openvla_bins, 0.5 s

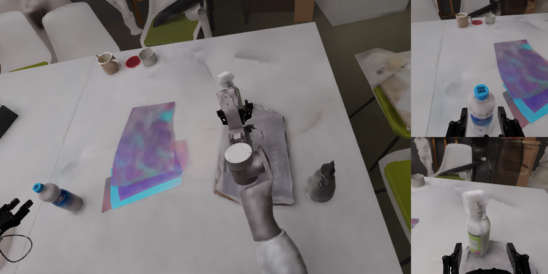R 91 -96 811, 0 -62 78, 96 -21 -17, 70. L -561 203 784, 24 -58 78, 96 2 -28, 45. Camera 853, -23 -50 -83

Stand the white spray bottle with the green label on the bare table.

122 115 132 126 129 127 255 128 127 129 128 128 128 168
